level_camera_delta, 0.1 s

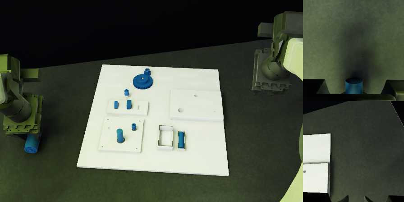R 287 608 563, 8 83 56, 99 0 -14, 30. L -318 686 478, -1 93 37, 100 1 3, 29. Camera 717, 0 75 66, 100 0 0

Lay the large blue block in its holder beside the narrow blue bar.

R500500500500500500499 L500477499500500500471
